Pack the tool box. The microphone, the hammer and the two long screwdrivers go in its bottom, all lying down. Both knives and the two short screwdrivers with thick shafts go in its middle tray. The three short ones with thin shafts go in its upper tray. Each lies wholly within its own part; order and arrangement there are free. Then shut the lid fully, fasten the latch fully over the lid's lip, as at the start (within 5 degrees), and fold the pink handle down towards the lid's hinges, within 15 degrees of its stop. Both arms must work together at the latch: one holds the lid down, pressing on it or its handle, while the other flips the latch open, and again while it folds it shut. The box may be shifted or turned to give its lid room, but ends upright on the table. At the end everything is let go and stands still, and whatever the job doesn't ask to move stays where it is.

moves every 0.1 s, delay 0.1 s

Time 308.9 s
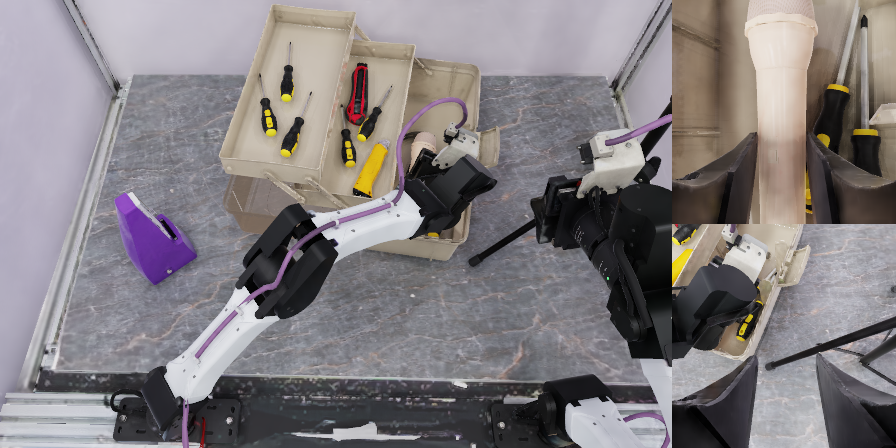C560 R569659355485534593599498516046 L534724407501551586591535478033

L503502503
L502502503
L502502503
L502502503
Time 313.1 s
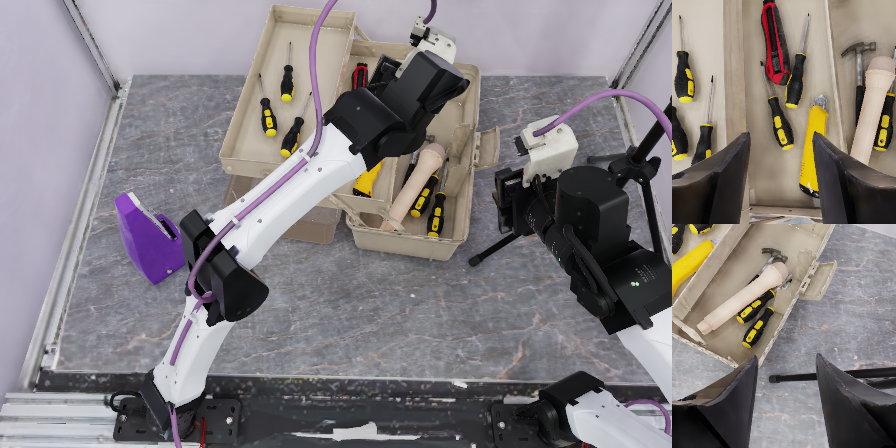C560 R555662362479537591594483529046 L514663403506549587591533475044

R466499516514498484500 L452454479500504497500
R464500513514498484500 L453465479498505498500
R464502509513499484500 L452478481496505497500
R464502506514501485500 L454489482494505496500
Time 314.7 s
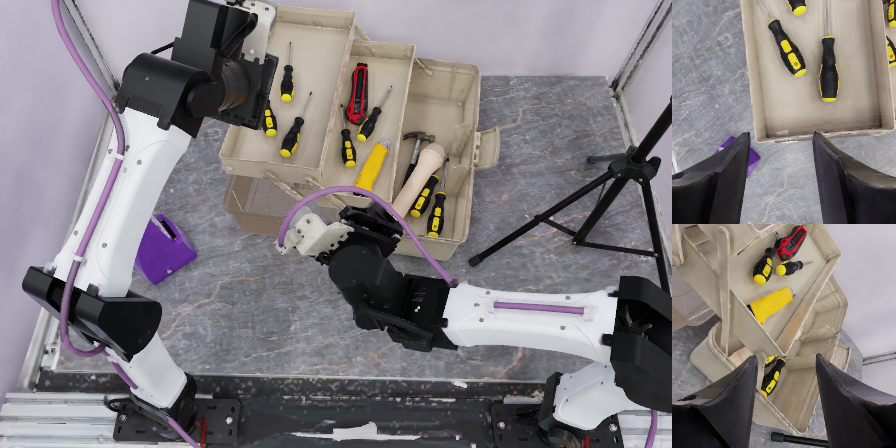C560 R502677361481519596559424527046 L462652393513567573595513471044

R466506489508502488500 L459485473493505498500
R465509490508501488500 L459490474493505496500
R465510492508501488500 L461494475494506494500
R465511494508501488500 L464499477494506493500
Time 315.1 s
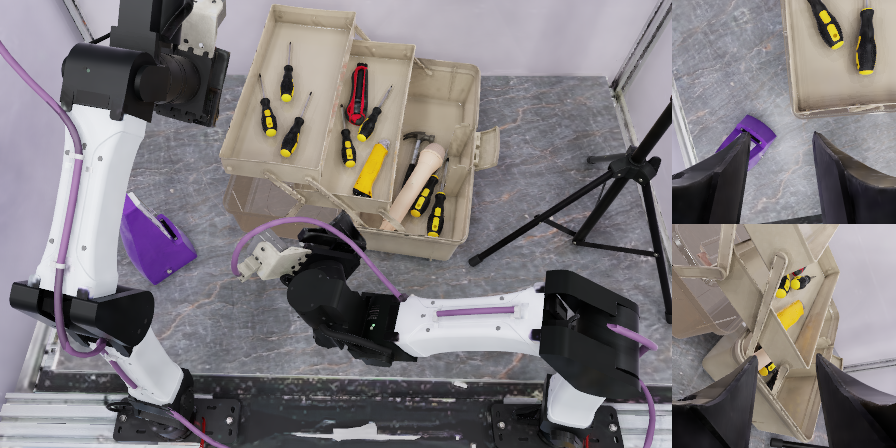C560 R491683358482516597547415522046 L447650390513573567596509473044

R464513497508500487500 L467499474496506494500
R463513500507499487500 L469499470497507494500
R464512502507499487500 L472499469498507494500
R463512505507498487500 L472494465500506495500
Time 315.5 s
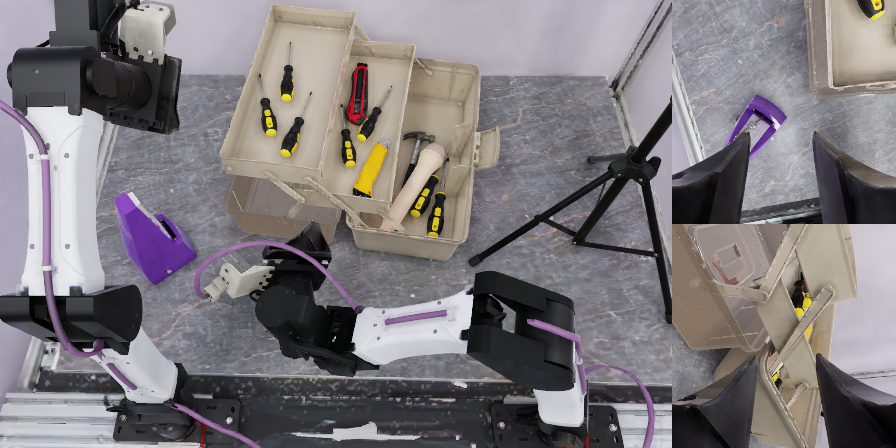C560 R479690359483513598534408518046 L432653387515577562597502475044

R462513508507497487500 L474491463501505497500
R463513509506497488500 L478490462501505498500
R463514512506497488500 L489490470501506498500
R464514515505496488500 L501492478501507498500
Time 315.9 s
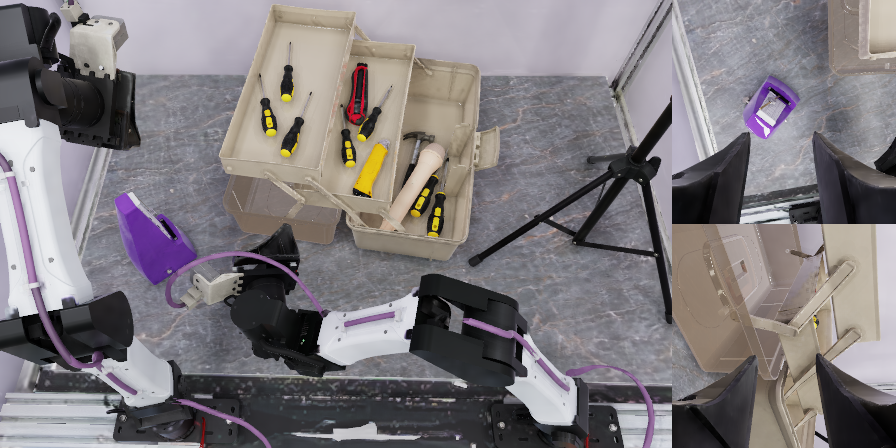C560 R468697362482510598521403514046 L420652380515577562597499478044

R466514517505496489500 L509494486501508498500
R475510513504497491500 L511493489502507499500
R480508513504497493500 L509493490502505499500
R483507511503497494500 L508493491502504499500
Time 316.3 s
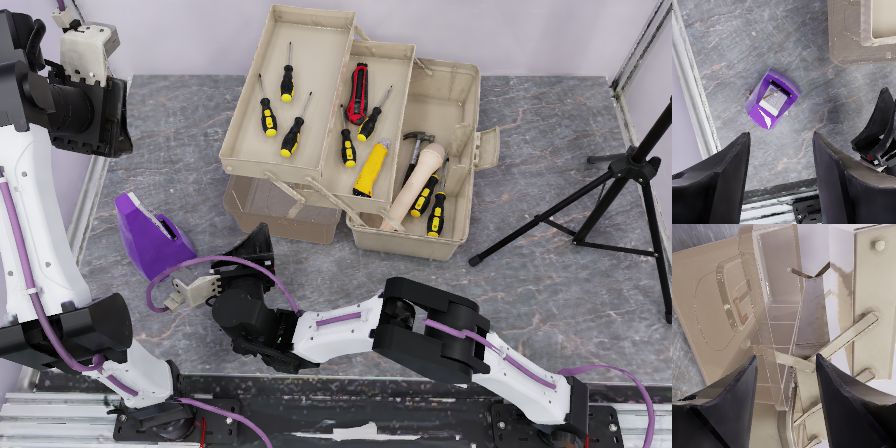C560 R460703366481509598510401511046 L419652377517578561597498475044

R482505510503497495500 L507493491502504499500
R483506508503497495500 L506494493502503499500
R486506507502498495500 L504496496
R488505506502498496500
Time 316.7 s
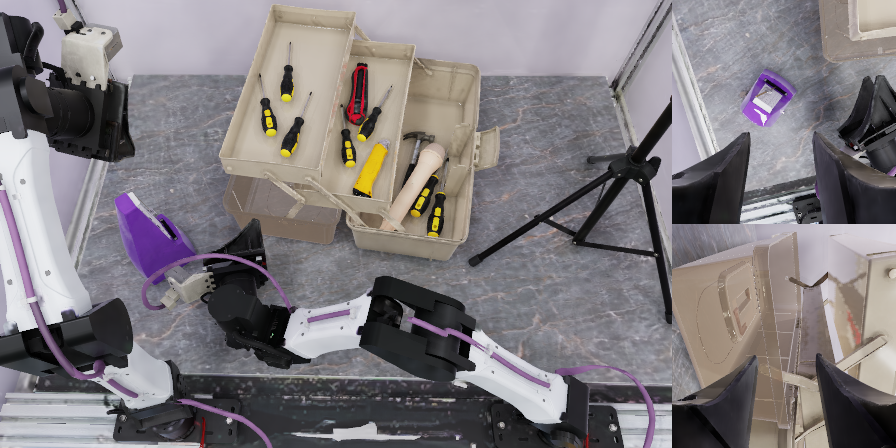C560 R456705369480507598505400509046 L421651375520576561596498471044

R489504506502498497500
R489504505502498497500 L498501502
R489505505502498498500 L498501502
R490504505501498498500 L498501502
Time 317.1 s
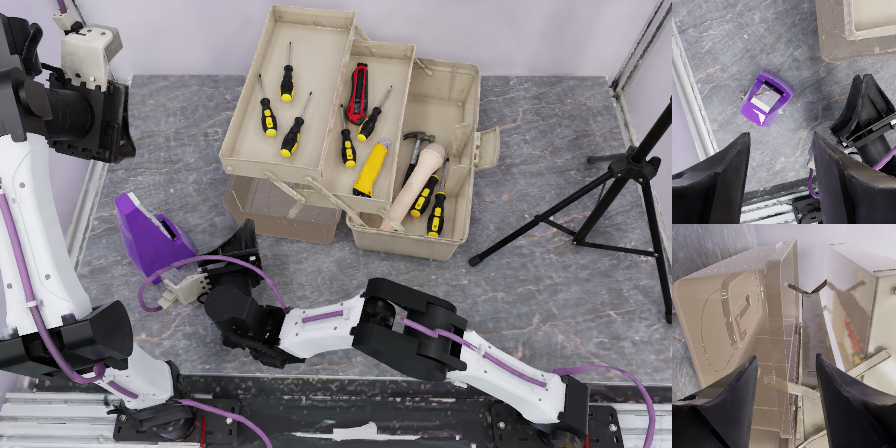C560 R453707370479507598502400507046 L422650374521576562596498471044

R493502504 L498501502
R495500503 L498501502
R496499501 L499501502
R495499501 L499501502
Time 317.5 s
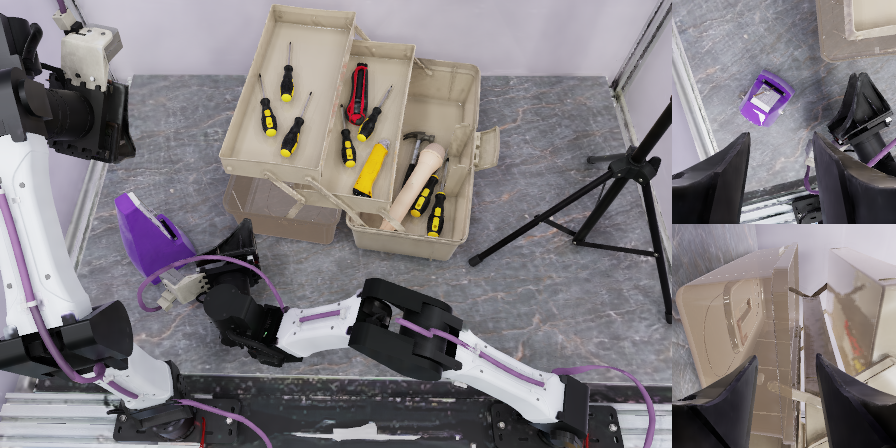C560 R452708372479506597501400507046 L422650374521576562596498471044

R496499501 L499501502
R496499501 L499501502
R496500500 L499501502
R497501500
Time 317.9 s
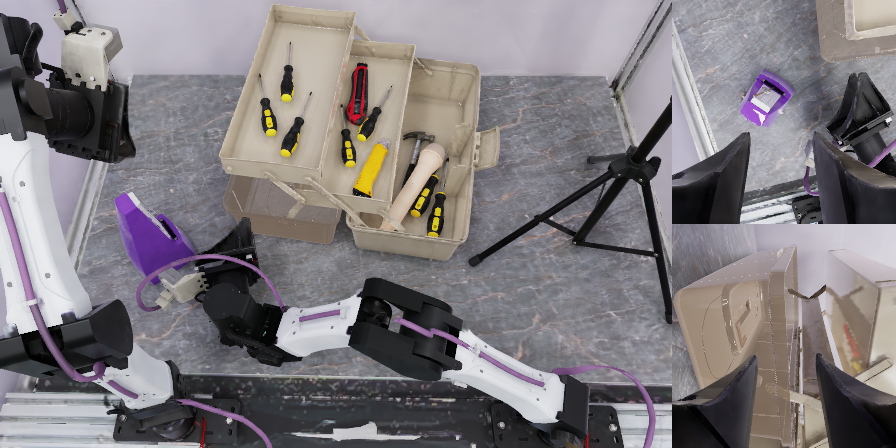C560 R452708372478506597501400506046 L422651375521576561596498471044

R499502500
R500503500
R500502500
R501502500
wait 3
R501504505
R501506510
R501507512
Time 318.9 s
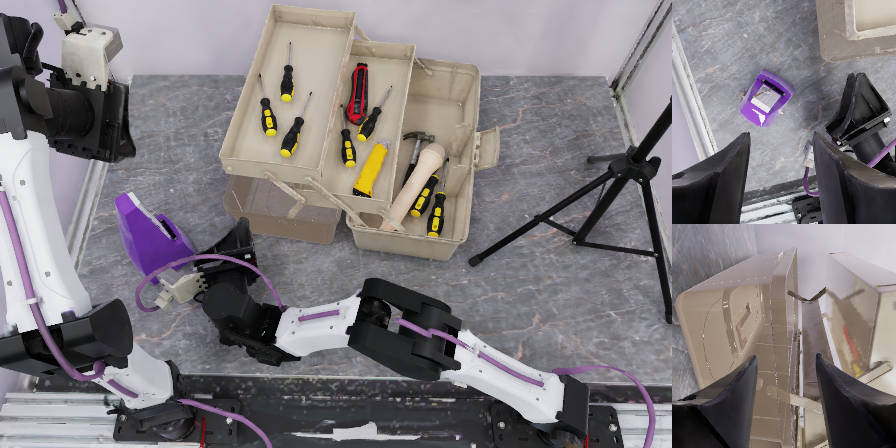C560 R451708372477506597500400507046 L422651375521576561596497471044

R500505513
R499501511501501500500
R497497507
R496496506
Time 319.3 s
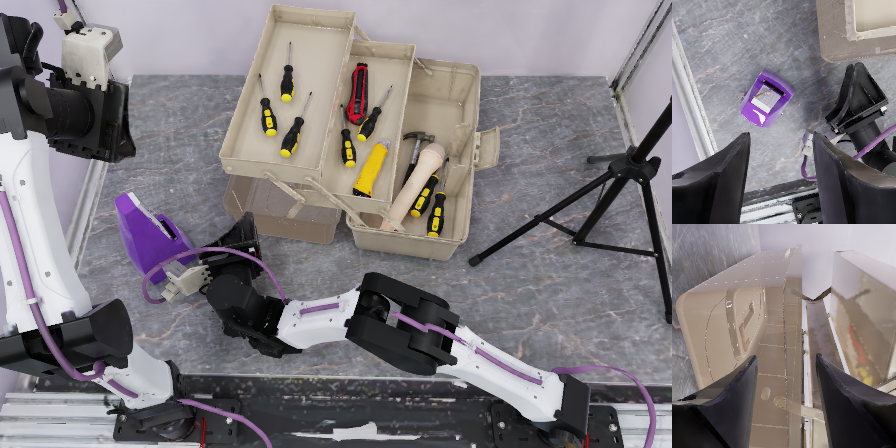C560 R452711377479507598499400507046 L422651375521576561596498471044

R496497505
R496498507
R496498509
R497498507
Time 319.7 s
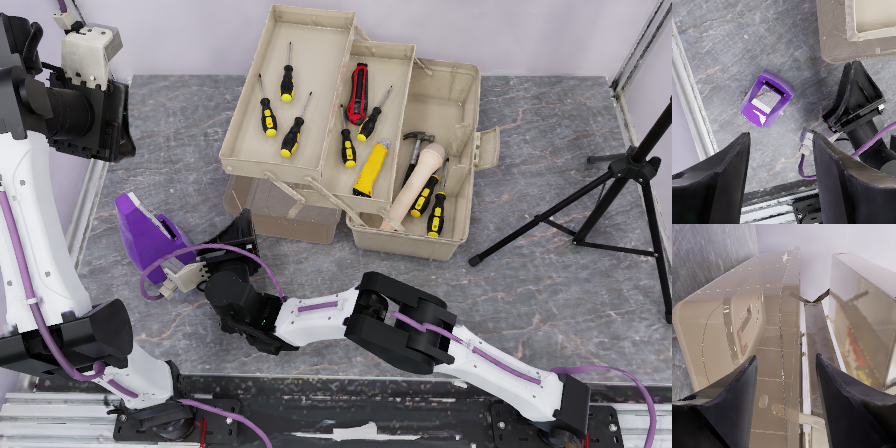C560 R451710378479506597499400506046 L422651375521576562596498471044

R499498505
R499498502
R499498500
R499498500
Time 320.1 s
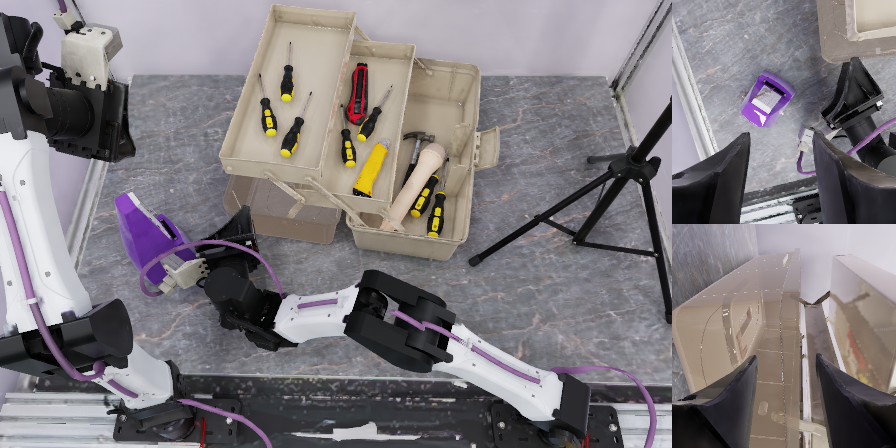C560 R451711379479506597499400506046 L421651375521576562596498471044

R499498500
R499498501
R499498501
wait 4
R500499500500500501460
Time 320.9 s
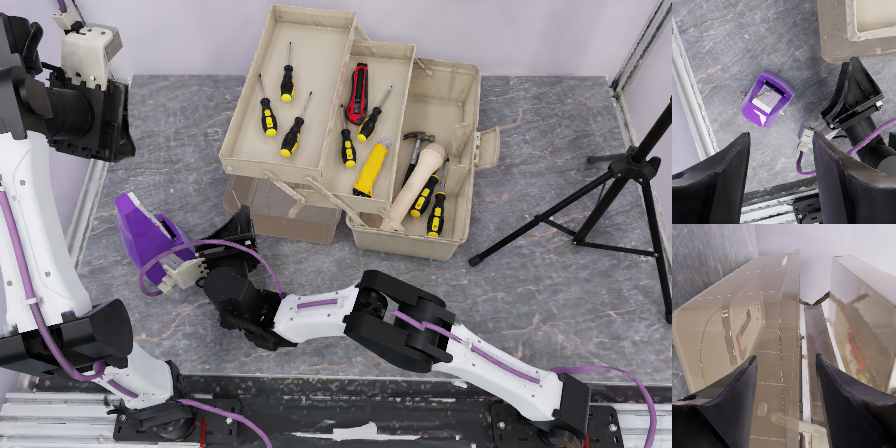C560 R451710379479506597499400506046 L421651375520576562596498471044

R500499500500500501460
R501499500500500501465
R502501501499500500491
R502502500499500500491
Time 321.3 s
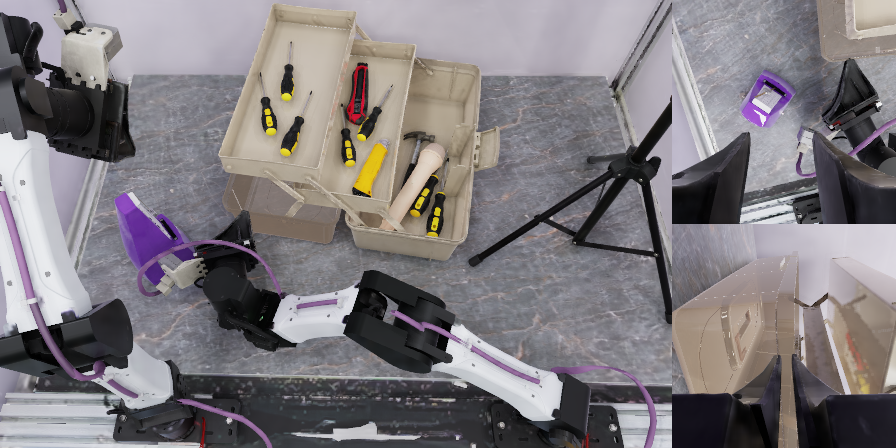C560 R450710379478506597500400506010 L421651375520576562596498471044

R502502500499500500491
R502502500
R502502500
R502502500
R502502500
R502502500
R502502500
R502502500
R502501500
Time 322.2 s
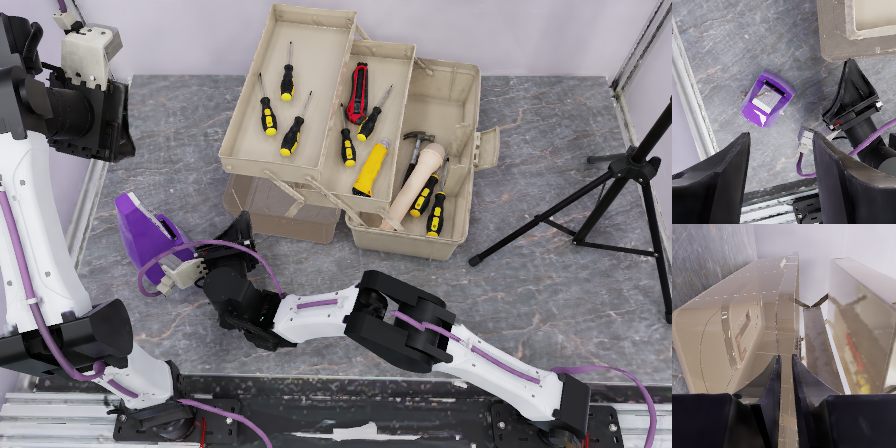C560 R450710379478506597500400506010 L421651375520576562596498471044

R501501500
R501501500
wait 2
R501487499501503507491
R501473496502506513491
R503463497502509520491
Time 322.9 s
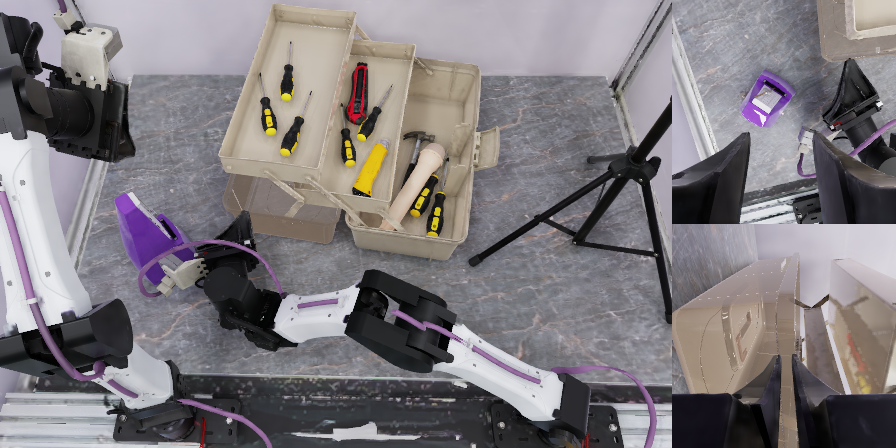C560 R450710379477506597500400506010 L421651375520576562596498471044

R505452497503511526491
R509442498504513532491
R512432497505514538490
R517422497507514543490
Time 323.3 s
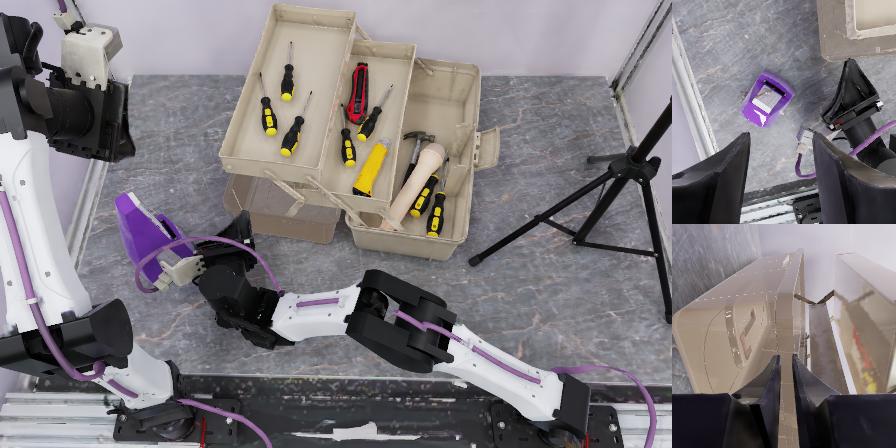C560 R450709379480507598505400509011 L421651375520576562596498471044

R517425497507513540490
R517428497507512536490
R516430497507511533490
R520422496508511537490
